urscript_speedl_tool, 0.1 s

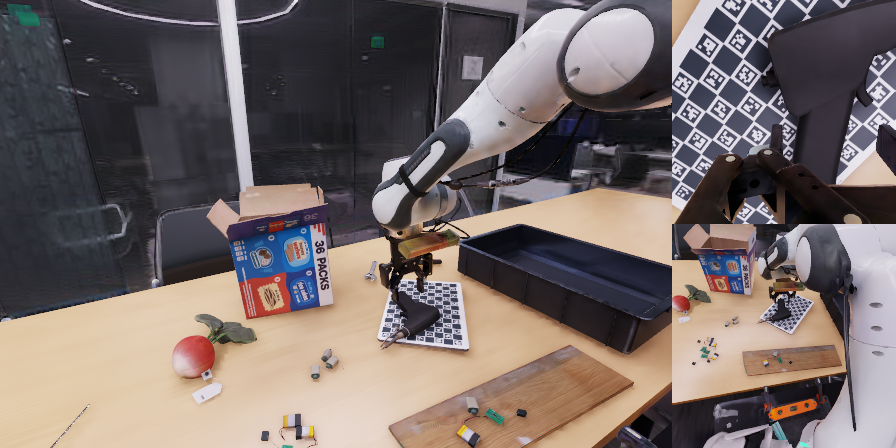R 175 446 735, 10 99 -5, -93 8 -37, 71. Camera 506, -1 32 95, 100 2 0

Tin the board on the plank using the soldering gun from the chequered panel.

speedl(in_tool([0.000, 0.001, 0.042, 0.00, 0.00, 0.00]), a=5)
rq_move(21)
